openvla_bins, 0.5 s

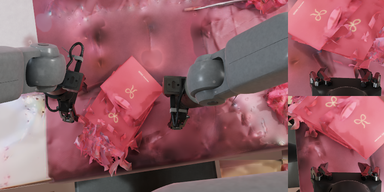R 69 40 1068, -22 25 94, -1 -97 26, 81. L -171 26 1076, 17 29 94, -21 94 -25, 81. Camera 1076, 0 -24 -97

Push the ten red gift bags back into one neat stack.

132 82 135 129 114 72 201 119 155 121 130 114 70 200
